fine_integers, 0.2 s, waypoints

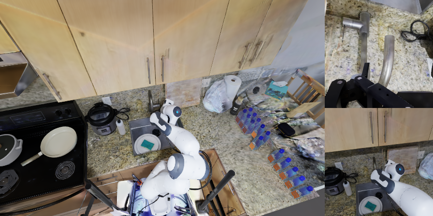R 552 -69 473, 65 32 -69, -44 90 1, 89. Camera -342 21 1596, 63 -10 -77, -16 -99 0
55224,-6910,47277,-5224,22810,2362,8860

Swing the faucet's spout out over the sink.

55252,-6927,47258,-5231,22821,2342,8860
